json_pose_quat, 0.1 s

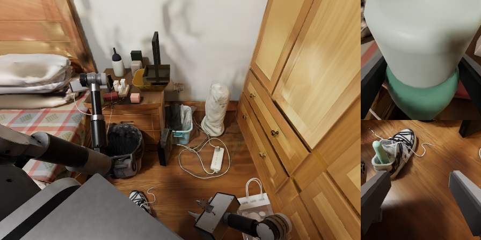R 379 138 376, 7 71 -70, 99 -11 -1, 44. L 536 888 585, 43 71 -56, 86 -52 -1, 49. Base. Head 34 43. Camera 128 43 1086, 61 41 -68, 56 -83 0
{"right": {"position": [0.379, 0.138, 0.376], "rotation": [0.262, -0.686, -0.615, -0.288], "gripper": 0.044}, "left": {"position": [0.536, 0.888, 0.585], "rotation": [0.232, -0.770, -0.432, -0.407], "gripper": 0.049}, "base": [0.000, 0.000, 0.000], "head": [0.600, 0.752]}

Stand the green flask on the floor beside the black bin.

{"left": {"position": [0.531, 0.881, 0.619], "rotation": [0.235, -0.769, -0.432, -0.408], "gripper": 0.007}}
